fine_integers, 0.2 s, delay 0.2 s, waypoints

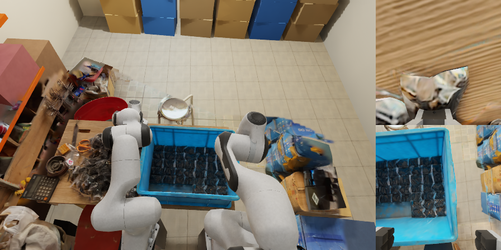R 323 -217 479, 0 2 -100, -5 -100 -2, 78. L 602 413 27, -31 8 -95, -25 -97 0, 0. Camera -123 -11 1382, 53 3 -85, 11 -99 3
32348,-21662,47949,-31189,769,73,7800,60191,41259,2750,-30357,3824,4913,0

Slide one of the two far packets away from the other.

32347,-21661,47948,-31189,769,74,7800,62142,39324,1557,-30463,3749,4871,0
